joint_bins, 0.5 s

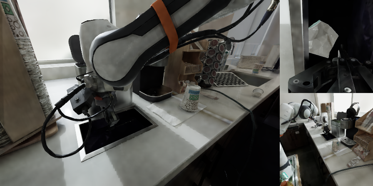R joints 18 44 19 -84 -19 124 133, 601 378 10, 0 -6 -100, 100 0 0, 2. Camera 265 487 313, 74 -53 -42, -57 -82 3

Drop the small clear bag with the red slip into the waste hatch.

128 127 128 128 128 127 129 71
